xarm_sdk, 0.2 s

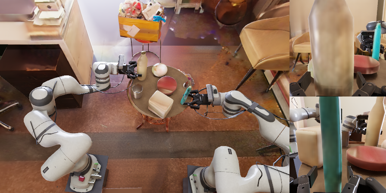R 456 -217 596, -1 99 -16, 100 1 0, 61. L 653 91 616, 7 -100 -3, -100 -7 0, 88. Camera -121 15 1568, 50 3 -86, 10 -99 2
right.set_servo_cartesian([455.9, -216.9, 595.9, -179.9, -80.5, 90.7])
right.set_gripper_position(589)
left.set_servo_cartesian([653.0, 91.4, 616.1, 179.1, -88.1, -85.3])
left.set_gripper_position(850)

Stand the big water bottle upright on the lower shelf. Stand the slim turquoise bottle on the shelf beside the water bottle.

right.set_servo_cartesian([456.5, -210.6, 593.9, -178.9, -80.6, 89.4])
right.set_gripper_position(600)
left.set_servo_cartesian([655.5, 85.1, 616.4, 179.3, -87.9, -85.4])
